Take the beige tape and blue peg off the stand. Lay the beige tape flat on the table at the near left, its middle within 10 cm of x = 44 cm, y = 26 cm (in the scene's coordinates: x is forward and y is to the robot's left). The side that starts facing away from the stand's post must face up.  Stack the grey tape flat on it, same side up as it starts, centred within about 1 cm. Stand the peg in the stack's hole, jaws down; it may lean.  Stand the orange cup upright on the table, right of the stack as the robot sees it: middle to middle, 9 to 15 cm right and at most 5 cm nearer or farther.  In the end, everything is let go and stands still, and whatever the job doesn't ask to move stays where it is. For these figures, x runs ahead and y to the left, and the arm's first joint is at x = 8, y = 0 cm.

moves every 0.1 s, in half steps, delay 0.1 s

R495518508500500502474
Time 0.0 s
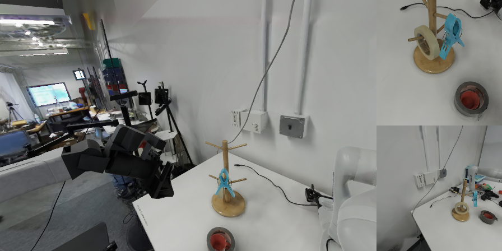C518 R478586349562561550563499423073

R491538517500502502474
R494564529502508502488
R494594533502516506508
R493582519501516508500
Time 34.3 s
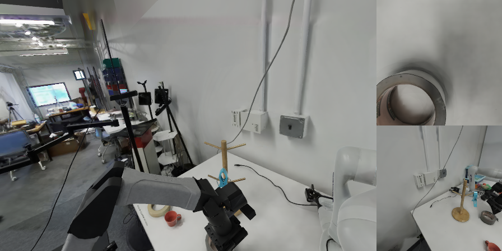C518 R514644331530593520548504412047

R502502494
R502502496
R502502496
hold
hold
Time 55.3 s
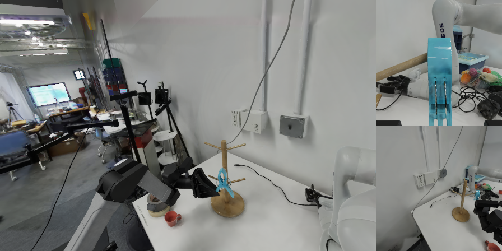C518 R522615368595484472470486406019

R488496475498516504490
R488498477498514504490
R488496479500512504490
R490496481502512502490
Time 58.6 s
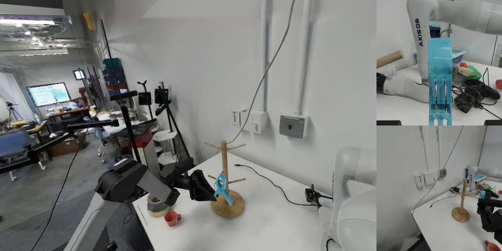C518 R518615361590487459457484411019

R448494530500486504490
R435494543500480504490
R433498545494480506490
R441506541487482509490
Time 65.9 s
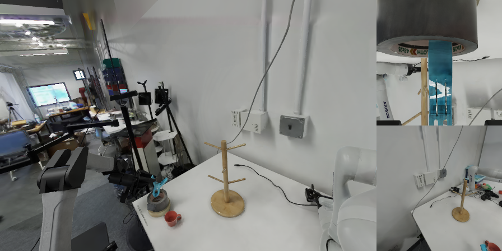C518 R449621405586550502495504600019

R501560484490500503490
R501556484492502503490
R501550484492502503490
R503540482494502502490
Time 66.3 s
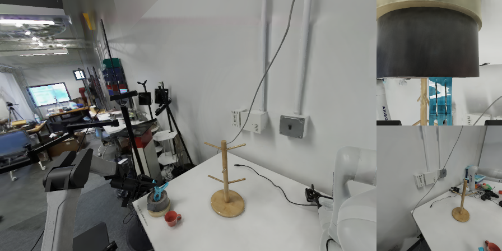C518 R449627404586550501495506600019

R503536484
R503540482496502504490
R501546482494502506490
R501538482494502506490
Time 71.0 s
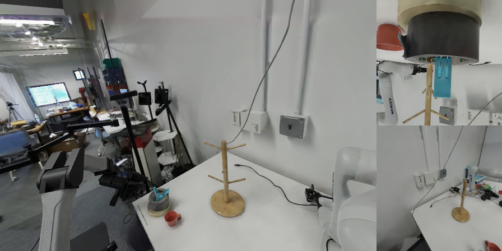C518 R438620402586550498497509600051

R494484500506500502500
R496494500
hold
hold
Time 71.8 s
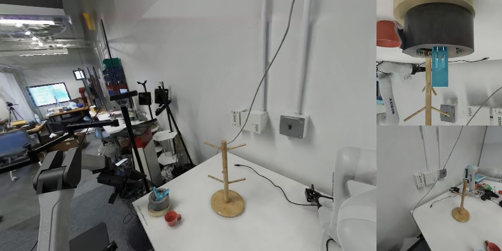C518 R437617402586551500497506600051

hold
hold
hold
hold
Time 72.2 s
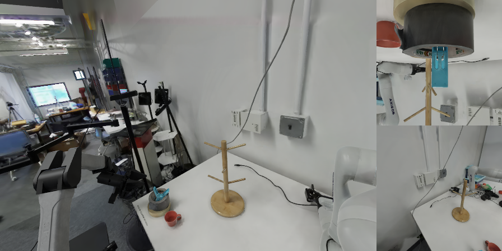C518 R437617402586551500497506600051

hold
hold
hold
hold
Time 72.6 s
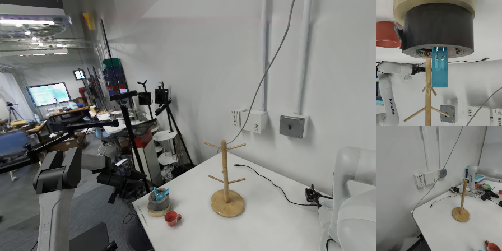C518 R437617402586551500496506600051

done
